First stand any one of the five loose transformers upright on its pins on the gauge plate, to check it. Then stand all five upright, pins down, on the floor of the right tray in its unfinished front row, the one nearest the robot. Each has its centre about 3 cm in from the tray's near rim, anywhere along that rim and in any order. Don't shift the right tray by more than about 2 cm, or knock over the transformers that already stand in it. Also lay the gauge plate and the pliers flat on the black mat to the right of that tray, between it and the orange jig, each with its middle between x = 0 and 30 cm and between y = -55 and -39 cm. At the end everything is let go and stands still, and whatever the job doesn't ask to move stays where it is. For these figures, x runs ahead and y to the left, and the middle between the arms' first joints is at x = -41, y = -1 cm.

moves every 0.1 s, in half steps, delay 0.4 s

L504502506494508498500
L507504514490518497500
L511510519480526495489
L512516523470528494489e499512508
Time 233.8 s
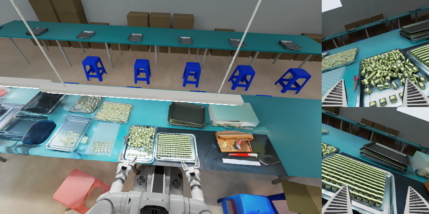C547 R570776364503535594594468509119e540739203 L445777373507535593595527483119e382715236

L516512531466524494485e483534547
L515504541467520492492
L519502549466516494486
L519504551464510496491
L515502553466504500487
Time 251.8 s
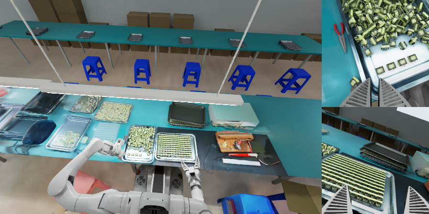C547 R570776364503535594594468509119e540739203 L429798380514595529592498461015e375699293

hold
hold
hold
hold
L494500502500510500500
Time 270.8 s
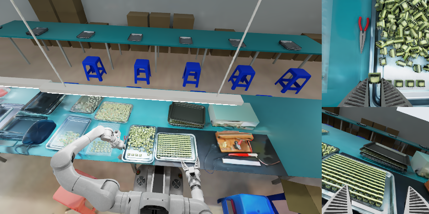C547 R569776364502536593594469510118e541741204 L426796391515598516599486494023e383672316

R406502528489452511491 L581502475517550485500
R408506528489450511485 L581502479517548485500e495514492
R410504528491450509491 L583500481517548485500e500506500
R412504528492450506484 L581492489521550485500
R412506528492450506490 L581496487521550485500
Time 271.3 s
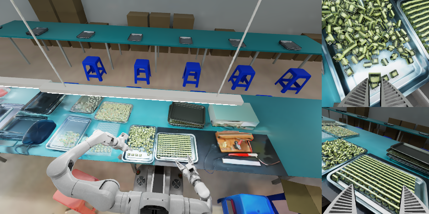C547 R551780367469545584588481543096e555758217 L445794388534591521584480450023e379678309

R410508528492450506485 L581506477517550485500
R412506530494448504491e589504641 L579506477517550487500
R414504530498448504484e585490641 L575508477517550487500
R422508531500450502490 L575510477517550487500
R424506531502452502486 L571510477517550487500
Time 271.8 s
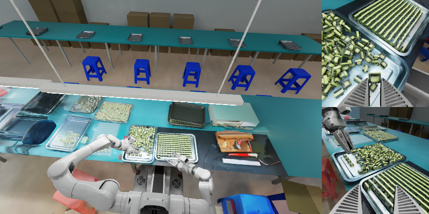C547 R527784372433548557562494578069e577773247 L464794385554582517552483416023e379681310

R426498535502454502492e525472645 L568510474517550489500
R444494532504464502491e524468617 L553510477513538491500e540496560
R470492534506476500500 L541510481508528494500
R483492519504488502500 L520506493504514498500
R495490512e505492520 L508504494
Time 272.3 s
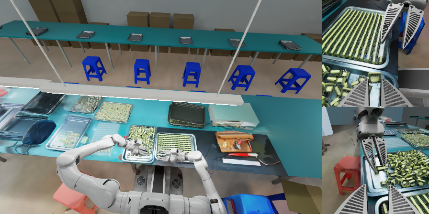C547 R502788375413546519521501598043e590773279 L482795381568573504511496401023e384679322

R500496502e508494505 L500504496
L500502496
L500502496
R498496502 L500502496
hold
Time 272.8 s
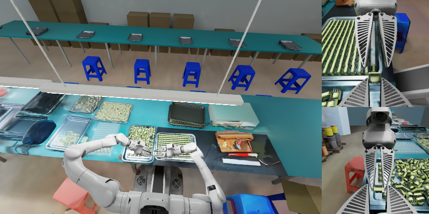C547 R495788379411544506506499600036e592769294 L489795379571570497495501400023e390679331

hold
hold
hold
hold
R492508499
R486516499
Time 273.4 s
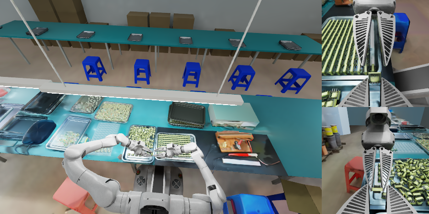C547 R496787379411544507506498600036e593768294 L489796379571571497495501400023e390679331

R484518501e516490505
R486520503e522484507
R496514506
R496510504
R498506502
Re510492505
R502502502500500498481e510492505
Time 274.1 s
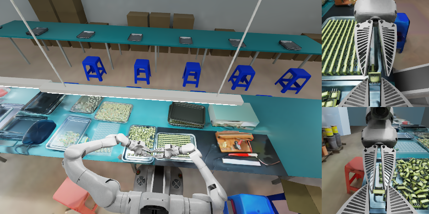C547 R492791379411544506506499600036e595767295 L489796379571571497495501400023e390679331

R504500504500500498481
R502500502500500500492
R502500500500500500495
R502500500500500500495
R502500500500500500495
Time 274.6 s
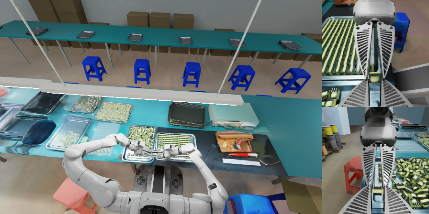C547 R491792379411544506506499600024e596766295 L489796378571571496494501400023e390679331

R502500500500500500505 L500500502500500500514
L500500500500500500509
L500500500500500500505
hold
hold
hold
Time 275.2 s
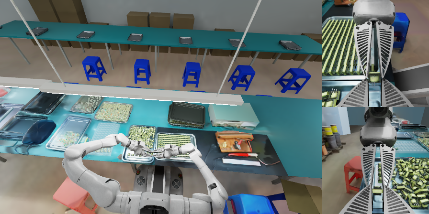C547 R491791380411544506506499600023e596766295 L489796378571571496494501400032e390679330

R510490499 L488490503
R520480499 L478478503
R524480496494514494500 L470480506494486506500
R524488496487526489500e535484476 L468486506491470513500
R524500492483536485500e526490472 L472490506487460517500
R528506496481540481500 L472492508485456519500e490470467
R523510488479540483500 L470498506483454521500
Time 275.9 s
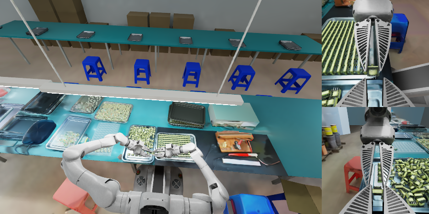C547 R494789380411545508508499600023e597765295 L486794378570571497496499400032e389678328

R521508491481538485500 L468502506483454521500
R515508489483532487500 L468506502483456521500
R509504491485526491500 L466512500481456523500
R506498496490522493500 L468516498481456523500
R522500507491524489500e552452537 L466520498481458523500
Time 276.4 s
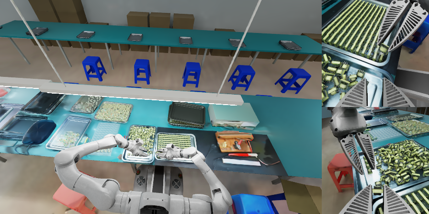C547 R502788381424559528541509591023e600765291 L479793380557581510533488406032e386672321

R529506508491528487500e540456537 L466522498481456523500
R531504510489530485500e522470537 L466522500483456523500
R531504510489532485500e520470537 L468524502483456523500e543488541
R531504510487532485500 L472522506483456521500e547492545
R533504510487534485500e538448536 L474526502481456521500
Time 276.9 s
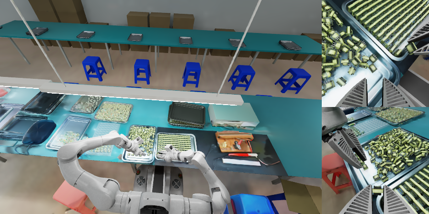C547 R503790378434567535558515580023e599764296 L472795380537592515570483430031e392665325

R533504512487536485500e540442537 L476526504481456521500
R533496520491532485500 L478528505483456521500
R523492517493524488500 L482528505485458521500
R526484526499522490500 L488528505489470517500
R524478531501522492500 L492526505493482510500
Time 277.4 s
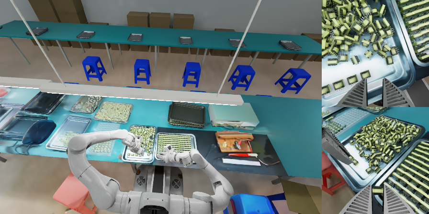C547 R508793377450577540576517562023e605755303 L466800380514599509594490467031e403661335

R520476531499522492500e530372554 L494518500496492506500e511512513
R518470535501522492500e514368561 L498508500
R516468537501524490500
R510468535499524490500
R510472537499528488500
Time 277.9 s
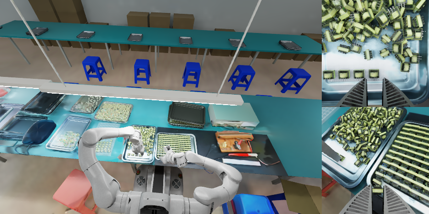C547 R512798375466586539588515544023e615733313 L462806381500600501600500493031e415662344

R514484531495532486500
R508488528493534484500
R509504517489536483500e401400575
R507506514493528484500e413426556
R501500516497520488500
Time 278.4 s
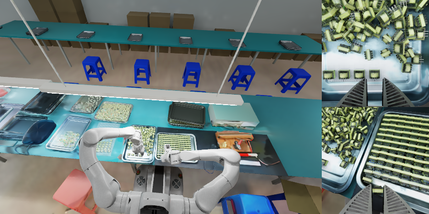C547 R516799376483591537597509522022e612704328 L462807381499600500600501494031e415663345

R500502506498510494500 Le506492498
Le506492498
R504502498e494490500
R504500498e494490500
R504498502
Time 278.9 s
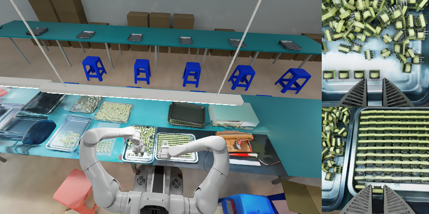C547 R518800378501595532600500497022e595687342 L462807380499600500600501494031e415663345

hold
hold
hold
hold
hold
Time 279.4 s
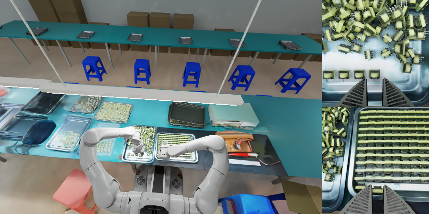C547 R518800378502595532600499496022e594686343 L462807381499600500600501494031e416662345

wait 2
L500510500
L502522502
Re486472501 L500528500
Re484466501 L498528500
R497506510 L498524500
R499528508 L498520500
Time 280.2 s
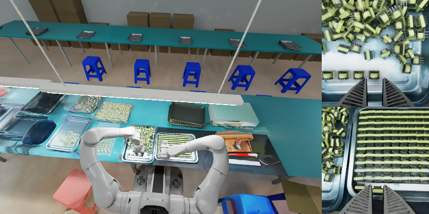C547 R518800378502595532600499496022e594686343 L463808381499600500600501494031e416663345

R498538502500502500500 L498512500e492512503
R498538498 L498506500e490510501
R500532498 L496502500
R500526498e486496507 L494502500
R500516498e488490505 L496502500
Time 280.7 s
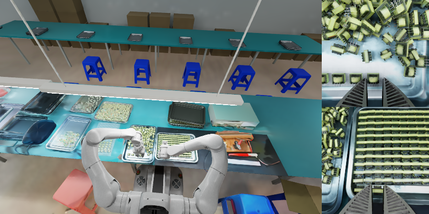C547 R518803380503595532600499495022e591684343 L463813381499600500600501495031e417666347

R500506498 L496502500
R502502500500500500514 L496500500500502500485
R502502500498500500508 L498500500500500500485
R502502500498500500505 L500500500500500500494
L500500500500500500495
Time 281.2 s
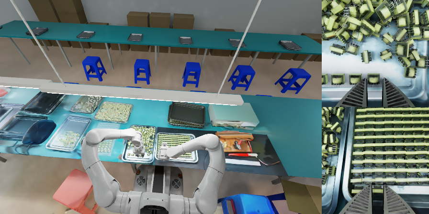C547 R517808380503595532600499495022e589686345 L463813381499600500600501495031e417667347

L500500500500500500495
L500500500500500500505
R502480498 L500478500
R502458498 L500456500
R496450502508486505500 L506450498505514492500
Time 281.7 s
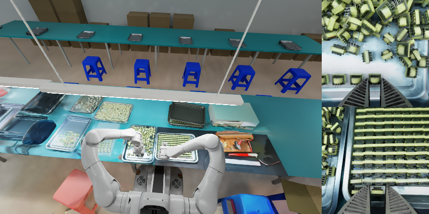C547 R517808380502595532600499495031e589685345 L463813381499600500600501494022e416667347

R496458502515472511500 L508458499511528485500
R494464500517460515500 L510464497515538481500
R490462503519456517500 L514464495517544479500
R486462503521456519500 L521466491515544479500
R484462503521456519500 L525470490515544479500
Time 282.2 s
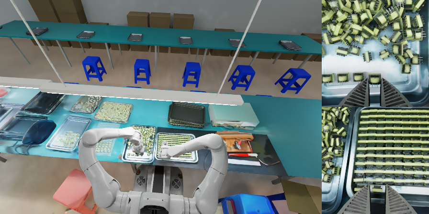C547 R518802380498594534600501501031e593681341 L463807382502600503599499488022e412664343

R482464501521454519500 L530476492517546479500e433534452
R480464503521454519500 L531478490517544479500e435544452
R476468502519456519505 L531488482513544479500
R476472506521456519505 L535492482513544479500
R476478508521456519500e543552449 L535494484513544479500
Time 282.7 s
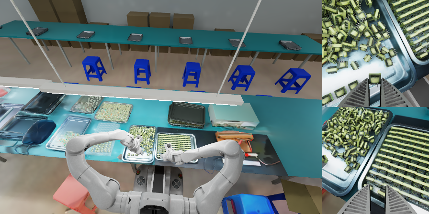C547 R515795380470585543591512540031e610676327 L467799382522597514585488449022e398664332

R474482506521456517500e537566456 L537494486515544477500
R476494502519458517500 L539496487515544477500
R474498498517458517500 L539498485515546477500
R472500500517458519500 L539498487515546479500
R472502500519456519500e497564516 L537500490515544479500
